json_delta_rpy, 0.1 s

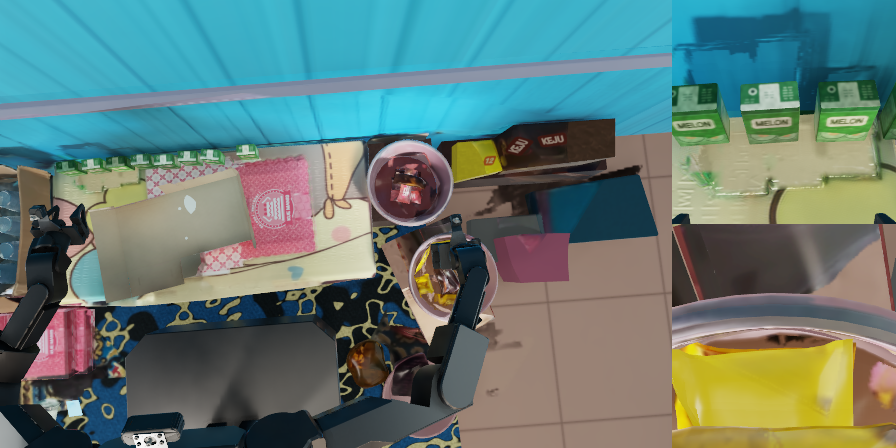R 360 -641 50, 16 0 -99, 5 -100 0, 84. L 534 324 201, 82 0 -57, -1 -100 -1, 59. Camera 342 -328 1377, 9 0 -100, -8 -100 -1

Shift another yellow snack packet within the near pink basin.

{"right": {"position": {"x": 1.3, "y": 0.9, "z": -2.4}, "grip": 0.82}, "left": {"grip": 0.60}}
